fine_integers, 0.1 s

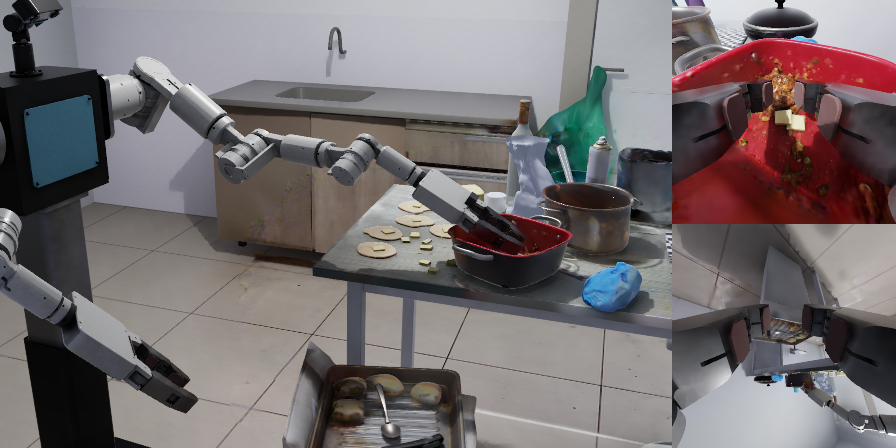R 554 -257 -63, 44 51 -74, -70 71 7, 59. L 1056 439 68, 87 5 -48, 5 -100 -3, 43. Base. Head 20 57. Camera 1311 -1274 734, -37 86 -34, 92 40 0
55443,-25707,-6298,-8982,22757,4454,5915,105597,43853,6849,-26648,-408,-15715,4316,0,0,0,3507,9985

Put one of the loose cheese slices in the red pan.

55439,-25717,-6309,-8961,22760,4460,5331,105597,43862,6844,-26656,-415,-15705,5187,3,0,5,3493,9968
